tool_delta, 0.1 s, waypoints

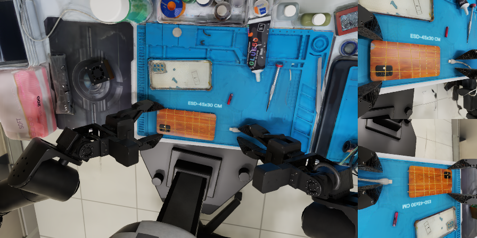R 27 715 -275, -64 76 4, 5 0 100, 22. L -188 723 -255, 58 81 -4, -6 0 -100, 74. Camera 733, -18 93 -32, 98 19 0

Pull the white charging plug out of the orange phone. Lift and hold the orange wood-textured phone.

R500500500501500500501 L499500500501499499459
